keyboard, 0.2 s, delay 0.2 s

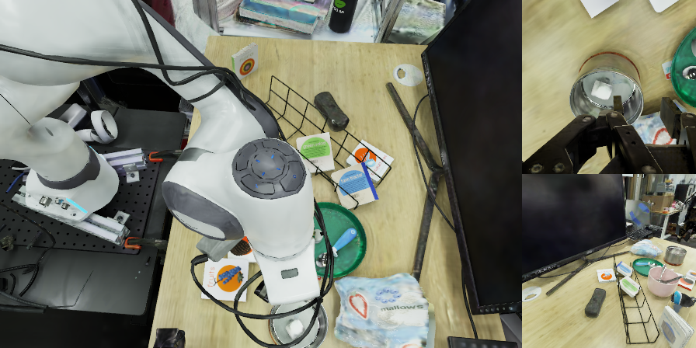R 52 617 110, 12 99 -12, 59 3 81, 41. Camera 797, 0 89 46, 100 0 0

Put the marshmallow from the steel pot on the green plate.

> d2 f3 s6 e2 j1 x1
